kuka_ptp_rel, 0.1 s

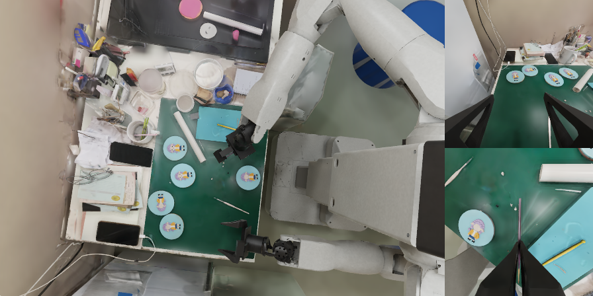R joints -57 -49 94 112 -104 -46 -39, 434 -78 55, 13 24 -96, 62 -78 -11, 4. L joints -31 3 2 -127 4 25 0, 452 232 152, 95 -2 -32, -2 -100 1, 89. Camera 483 -13 1214, 0 -6 -100, -99 -11 0

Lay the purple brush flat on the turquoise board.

R: PTP_REL {A1 0.05, A2 -0.90, A3 -0.19, A4 0.00, A5 -0.27, A6 0.31, A7 -0.30}
R: GRIP(1.3)
